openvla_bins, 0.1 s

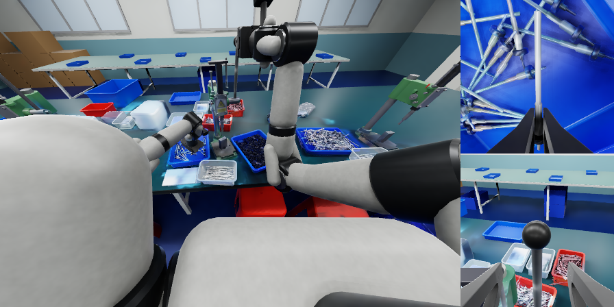R 47 -360 416, -32 -64 70, 95 -23 22, 50. L -204 -11 727, -14 52 85, 83 53 -19, 6. Base. Camera 574, -1 -69 -72

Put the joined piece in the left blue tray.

128 128 128 128 128 128 141 128 128 128 127 128 128 6 128 128 128
